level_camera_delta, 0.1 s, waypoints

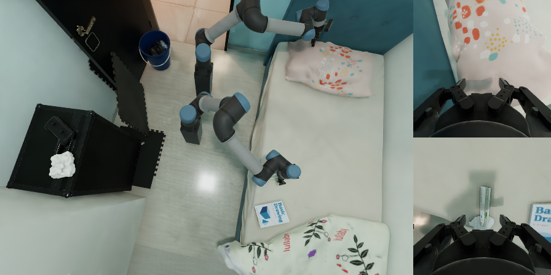R 482 1330 58, 2 100 -1, 16 -1 -99, 85. L 841 1246 1067, 33 93 -19, -50 0 -87, 85. Camera 1881, 0 97 23, 100 0 0

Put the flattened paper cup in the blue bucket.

R478502488501501503501 L500500499500501500501
